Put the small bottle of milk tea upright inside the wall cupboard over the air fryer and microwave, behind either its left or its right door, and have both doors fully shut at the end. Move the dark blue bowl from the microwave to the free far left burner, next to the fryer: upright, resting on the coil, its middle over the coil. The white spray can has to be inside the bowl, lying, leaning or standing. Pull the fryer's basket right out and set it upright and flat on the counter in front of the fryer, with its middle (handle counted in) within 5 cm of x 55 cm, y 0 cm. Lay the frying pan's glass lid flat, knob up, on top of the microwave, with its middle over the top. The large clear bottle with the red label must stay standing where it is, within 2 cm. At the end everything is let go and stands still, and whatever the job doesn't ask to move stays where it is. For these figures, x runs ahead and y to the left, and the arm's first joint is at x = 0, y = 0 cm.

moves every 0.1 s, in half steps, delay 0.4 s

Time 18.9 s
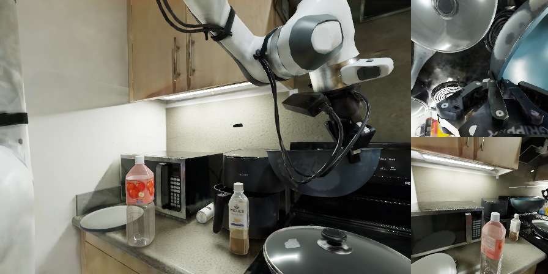C500 R584515364535591522501476597007e456433302

R495498497
R495498497
R495498497
R495498497
R495500497
R496502498
R497502497
R497504497
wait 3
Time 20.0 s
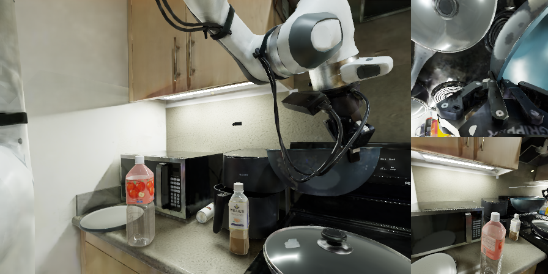C500 R584515364534591522501476597007e455433302

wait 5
R507528508
R513558515
R517574520
R525590526
R531598529
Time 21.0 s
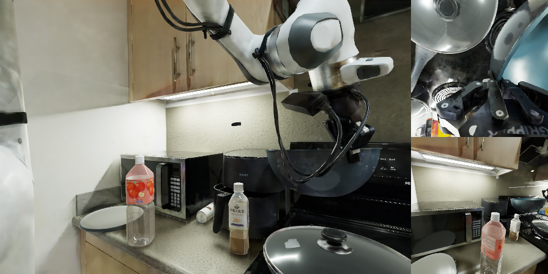C500 R584516364534592522501476597007e456433302

R531588529
R532582531
R533578535500496497493
R532570536
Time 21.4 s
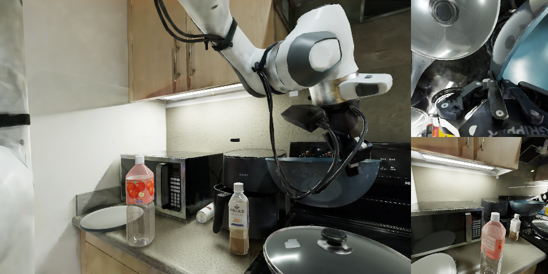C500 R584525365533592522503475597007e458434304

R533564535502496496493
R533554532502496496493
R535546528505496496493
R533530522
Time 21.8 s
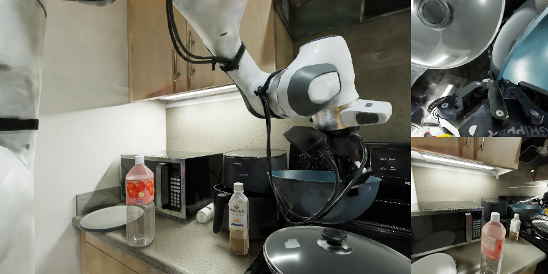C500 R586537368533592522504475597007e464436310

R531526518
R530524513502496496493
R528520510
R526522509505496496493
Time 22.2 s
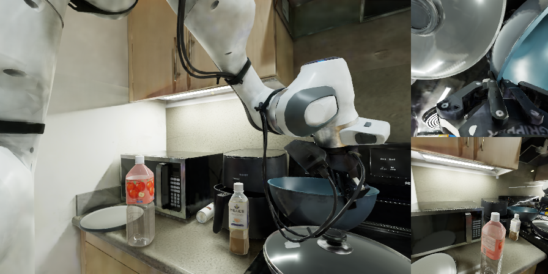C500 R587545371533591524504473596007e468438314

R526522509505496496493
R526524509505496496493
R524526506
R522528504503496497493
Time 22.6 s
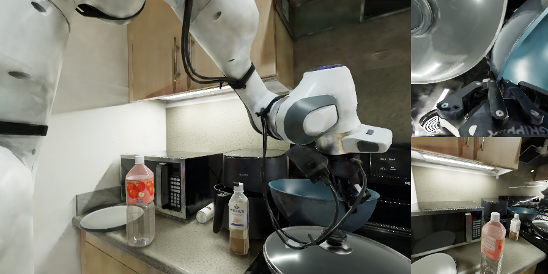C500 R588548372533591526504471596007e470440315

R520524504
R520520504
R520518504
R520518504
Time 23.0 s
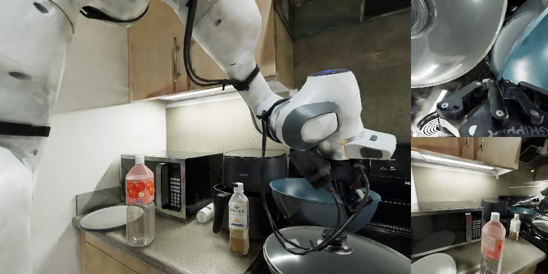C500 R589550373533590529504468595007e472440316

R520518504
R520518504496498495537
R518516503497498497537
R515516505497500497536
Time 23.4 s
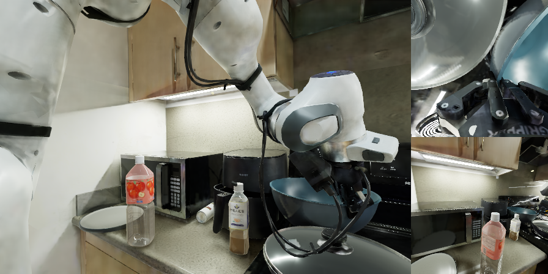C500 R589550373533589531504466594007e472440316

R504512502498500501526
R499500498498500501517
R493490498501500502507
R490484498
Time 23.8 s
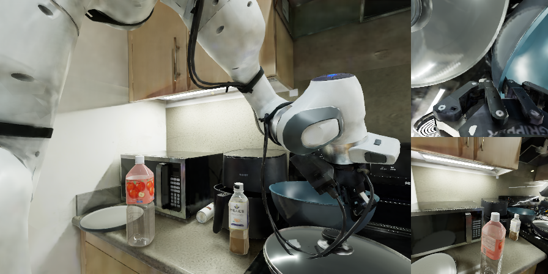C500 R591552373534589530502467594022e474441317

R489488496
R488490495
R486492496
R486496496
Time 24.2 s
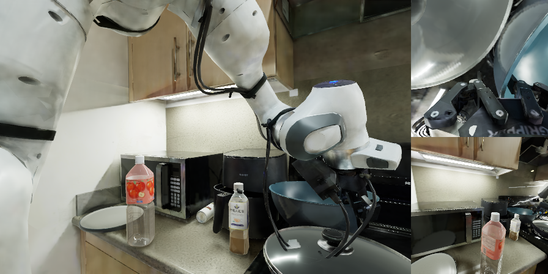C500 R593554373534589529502468595044e476443318

R488500495
R490504495
R493504495
R496504498
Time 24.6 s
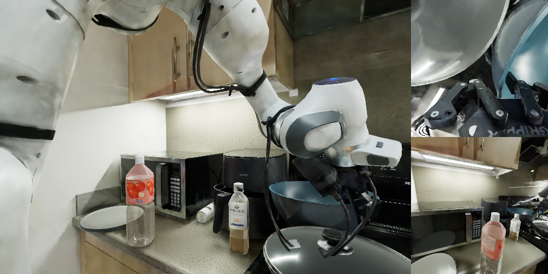C500 R593552374535589530502467594044e475442318

hold
hold
hold
hold
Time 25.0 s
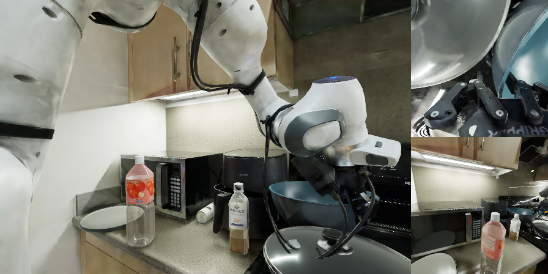C500 R591552373534589530502467594044e474442317

R489466491
R476434479499498498500
R453408461496492490500
R434394449496486483500
R413402440495480473500
R402412434492474467500
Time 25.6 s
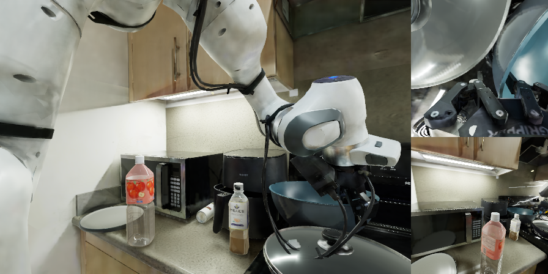C500 R591551373534589530502467594044e473441316

R400434434488472462505
R401452435486472462505
R420470448487478469500
R424486449482480470509
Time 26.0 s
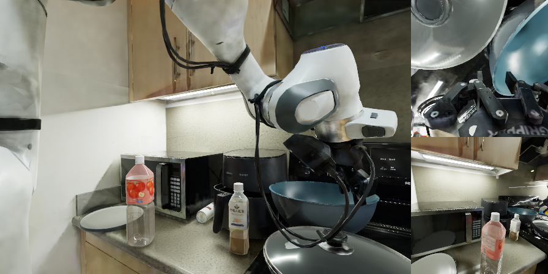C500 R585537367539587531494468595044e462435307

R431496451479482470509
R436502455478484472508
R443506459482488476512
R453504467484492479512
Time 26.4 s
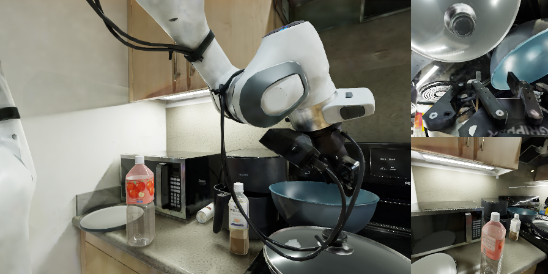C500 R572529358548582532479475595050e446432296

R464502473487494482512
R473500481490494485500
R480498486492496488500
R485498489494496487500
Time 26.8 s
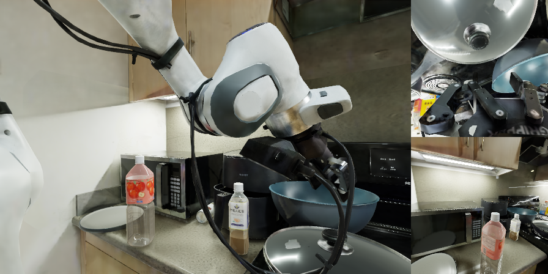C500 R563531352555579528469488594062e436432292

R486496491495496488500
R488498492495496488500
R488496492494498490500
R493494495495498491500
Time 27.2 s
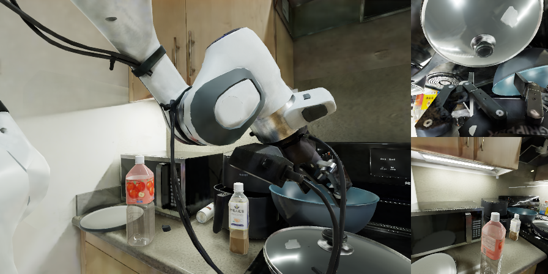C500 R558532349558578526467494594070e431433292

R497492497498498491500
R503492500499498493500
R504492502499498493500
R507492502499498493500
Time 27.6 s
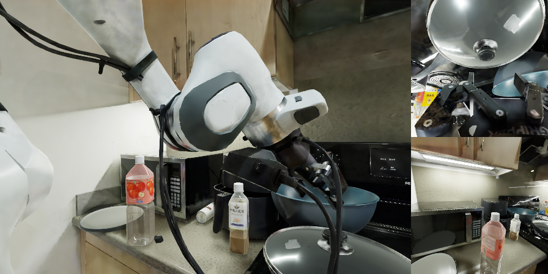C500 R555533347560576524465498594070e428433293

R508492503500500494500
R505494503
R504496505
R503498503
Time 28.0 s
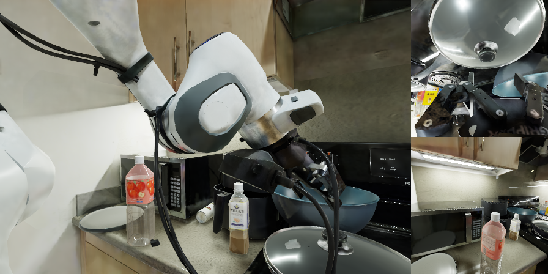C500 R555533346561576524465499594070e426433293

hold
hold
hold
R511526504
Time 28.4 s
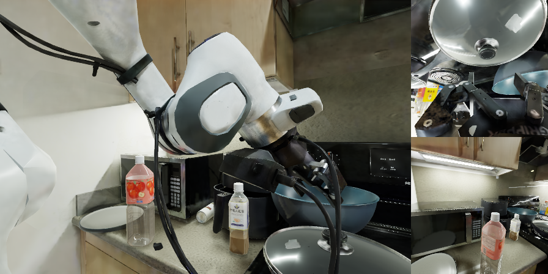C500 R555532346562575524465500594070e426433293

R524552506
R531574508
R535584509
R533574511
R533562511
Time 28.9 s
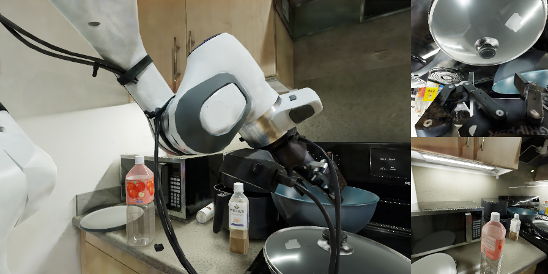C500 R556532347563574524465500594070e427433294

R535546512
R533536511
R529530509
R527522506
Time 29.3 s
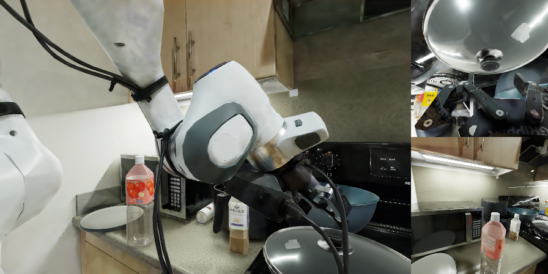C500 R558543347563574524465500594070e438432300

R525520505
R524518503
R524520503
R521522503
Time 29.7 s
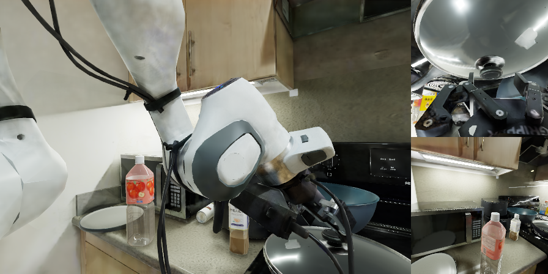C500 R560548348562575524465499594070e447432303

R521518503
R518512503
R517508501
R516504500
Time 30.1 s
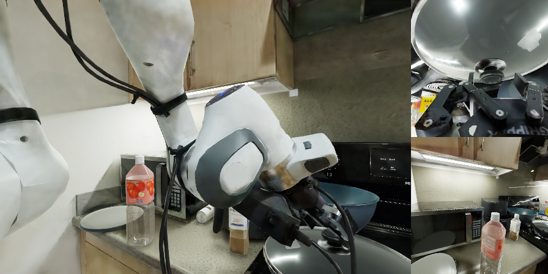C500 R562551349562575524465498594070e451433304

R514502498
R514502498
R513502499
R508502501497498500460
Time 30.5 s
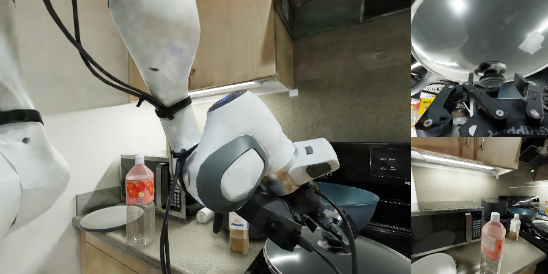C500 R562552349562575525465498594070e453433304

R504502502497498500460
R501502502500498500460
R498500501500500500460
R497500500500500500460
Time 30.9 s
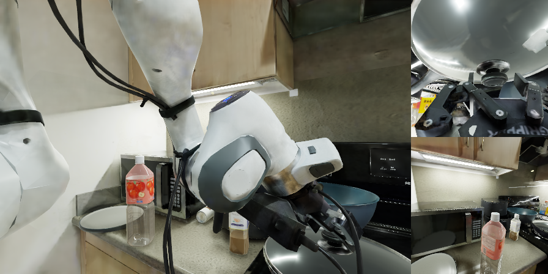C500 R564552349562574524465499594069e454433305

R496498501500500500460
R496498501500500500460
R496498501500500500460
hold
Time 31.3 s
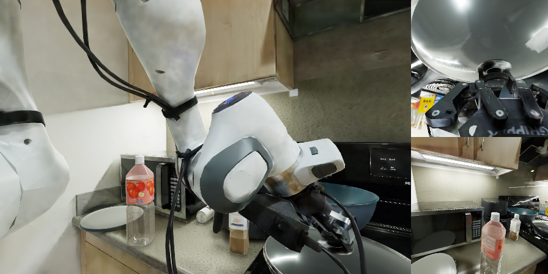C500 R564553349562575524465500593041e455434305

hold
hold
hold
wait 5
R492480488
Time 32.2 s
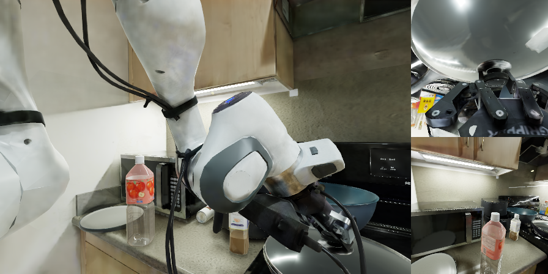C500 R564553349562575524465500594041e455434305

R487460476
R480442462
R477424449
R465400448500498497490
R452384454500494497490
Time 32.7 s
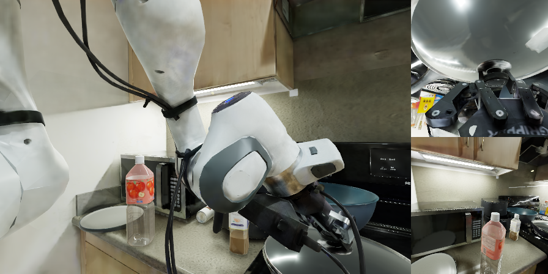C500 R564553349562575524464500593041e454433304

R426370482500482500490
R403360508498472501490
R385356526497462503490
R412386518499470498490
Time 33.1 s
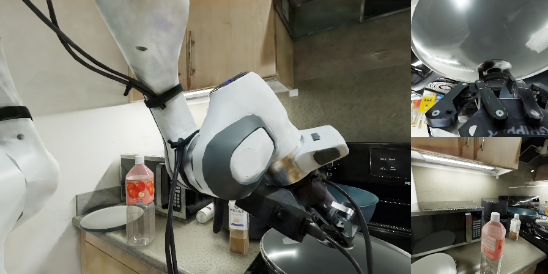C500 R561546343560576524462501592041e444432297

R411388517499468498490
R412394521497466497490
R404388536496462498490
R413394546497466497490
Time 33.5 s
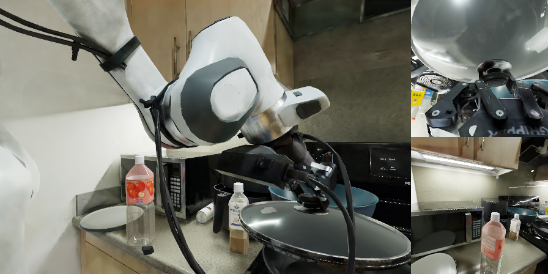C500 R549531346553579529450501587041e424436278

R427402550500474497490e484558418
R443414550500480497490e501538443
R466432537500486497490
R474440544500492497490
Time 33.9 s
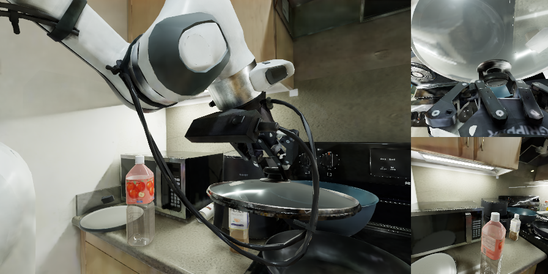C500 R534519352546581537435502576041e412446261

R477444552500494497490
R473444566500496497490
R482450555
R486454563500500497490
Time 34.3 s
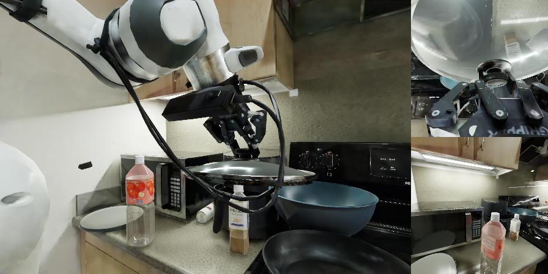C500 R522511360540581543425502566041e411453250

R488460569502502499490
R486460581503502497490
R496462572
R497462579505502496490
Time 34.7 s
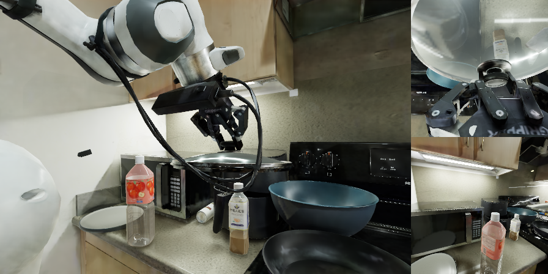C500 R514507369538581545421503562041e414453249

R497462585505502496490
R493462596505502496490
R499464584505502496490
R497464588505502496490
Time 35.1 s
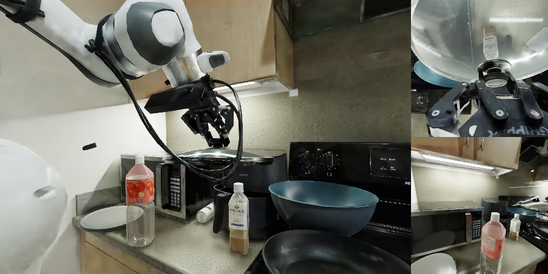C500 R508506378537581546420502560041e417450251

R498464592506502498490
R492462600507502496490
R498464589506502498490
R497466590506502498490
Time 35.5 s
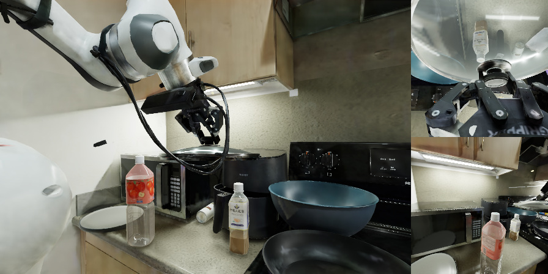C500 R503505389536580548418503558041e420446256

R496466596506502498490
R490464604507502496490
R495466592507502496490
R495466595507500499490
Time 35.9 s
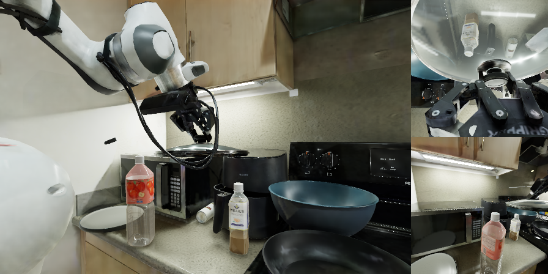C500 R498503399536579549417503556041e423441263

R495466597507500499490
R491464606509500498490
R498466595509502498490
R495466597507502496490
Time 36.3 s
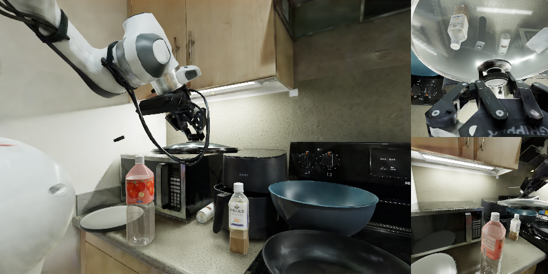C500 R493502410535579551416503554041e425438270

R496466602507502496490
R495464607506500495490
R506466595506502495490
R509468598508502493490
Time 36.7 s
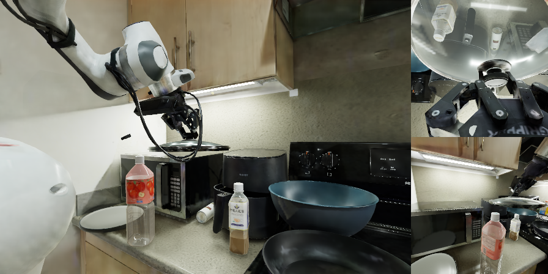C500 R487501421534578553415502552041e427435277

R509468601508502493490
R504466608508500493490
R509468596508500493490
R509470601507500496490
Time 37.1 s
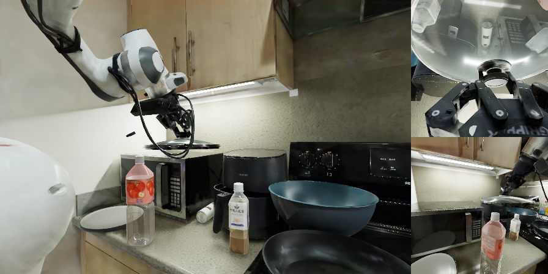C500 R480500432532578554413501550041e430433285

R510472606507498496490
R506472614509496495490
R511474601507498496490
R513478606507496496490
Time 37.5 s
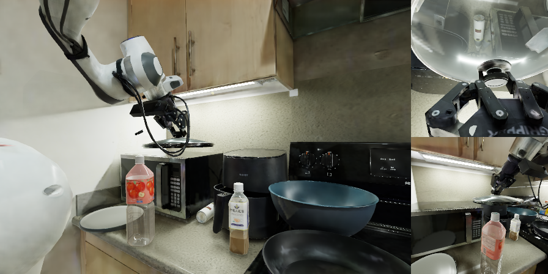C500 R476499442531577556412501548041e432432293

R514480610507494496490
R513482619507492496490
R517482605509494498490
R518486609507492499490
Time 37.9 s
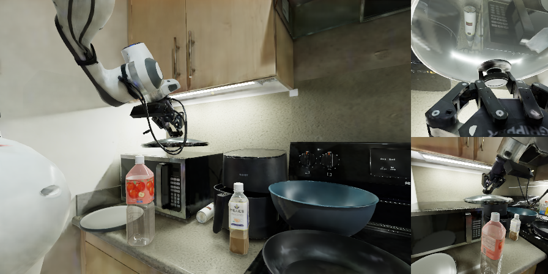C500 R471499454529576557410501544041e436432302

R518490612507490499490
R514490620506486498490
R518490606507488496490
R519492610507486496490
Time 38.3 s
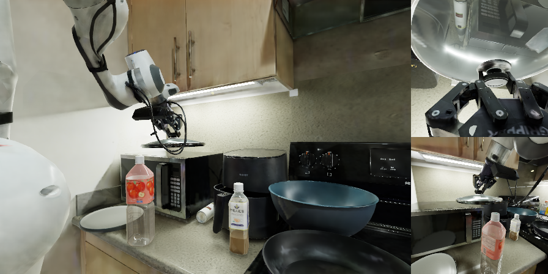C500 R467500465526576559408501539041e441433312

R518496615506484498490
R516496616506482498490
R520494605506484498490
R522494595506486498490
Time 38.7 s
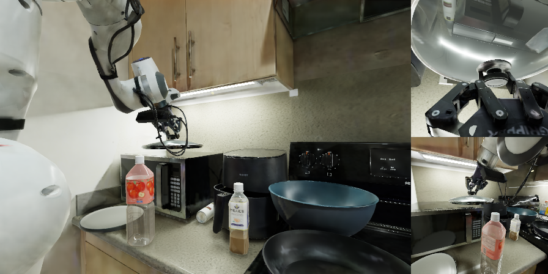C500 R465502476521576561406500533041e446436322

R525490584506490498490
R525488574506492498490
R525486566506494498490
R526486557505494496490
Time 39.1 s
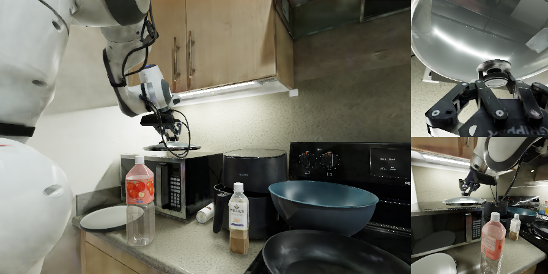C500 R462504488515576563403500524041e450440331

R528484550503496497490
R529484546
R530484543503498497490
R530486543
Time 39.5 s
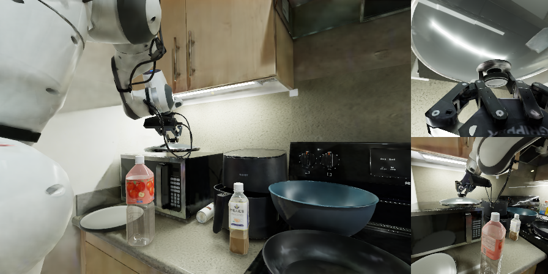C500 R461506495512576564402499519041e453444338

R531486539503498497490
R532486533
R535484528
R535484522
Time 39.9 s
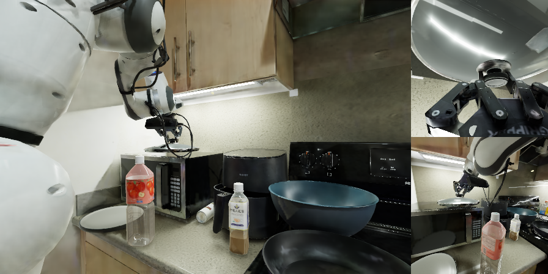C500 R460506499510576565401499517041e454446341

R534482521
R534482518
R531484518
R526488512
